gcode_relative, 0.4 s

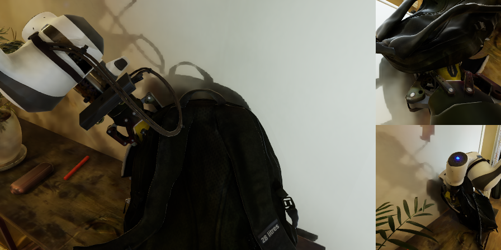R 701 -37 220, 34 -55 -77, -50 59 -64, 70. Camera 261 -336 546, 79 38 -48, 45 -89 3

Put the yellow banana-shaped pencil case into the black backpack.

G91 G1 X0.4 Y0.3 Z-0.1 A-0.3 B0.0 C0.2 S30.2
